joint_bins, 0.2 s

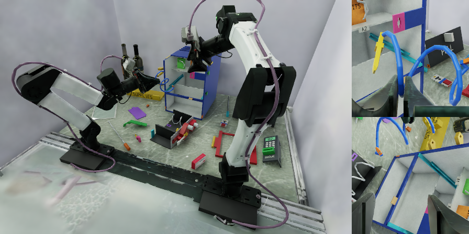R joints 27 81 102 -69 -50 -87, 241 -63 375, 4 88 -48, 71 32 63, 45. L joints -28 61 15 66 19 -5, 271 98 270, 64 -70 32, -73 -68 -2, 4. Camera -447 -266 627, 77 29 -58, 35 -94 0

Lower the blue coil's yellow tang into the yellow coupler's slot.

128 128 128 129 126 127 134 123 133 137 125 141 135 0
